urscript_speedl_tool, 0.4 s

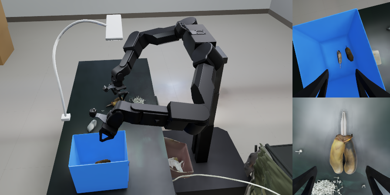R -179 1002 1475, -1 100 0, -55 -1 83, 89. L -186 811 891, -49 87 7, 14 0 99, 48. Camera 1056, 0 56 83, 100 0 0

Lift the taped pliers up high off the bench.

speedl(in_tool([-0.010, 0.002, 0.045, 0.00, 0.00, 0.00]), a=5) # right
rq_move(24) # right
speedl(in_tool([0.000, 0.000, 0.000, 0.00, 0.00, 0.00]), a=5) # left
rq_move(130) # left
